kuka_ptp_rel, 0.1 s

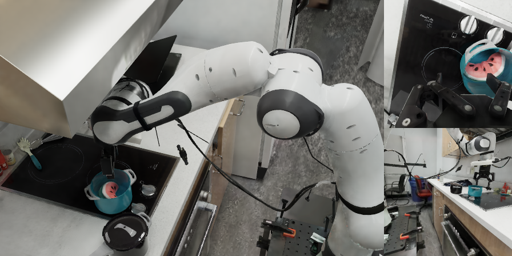R joints 2 27 -5 -94 2 121 -23, 677 -22 287, 0 -1 -100, -34 94 -1, 88. Camera 195 696 1176, 24 -71 -66, -95 -31 0

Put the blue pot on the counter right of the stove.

PTP_REL {A1 -0.08, A2 0.03, A3 0.07, A4 0.05, A5 -0.04, A6 -0.02, A7 0.02}
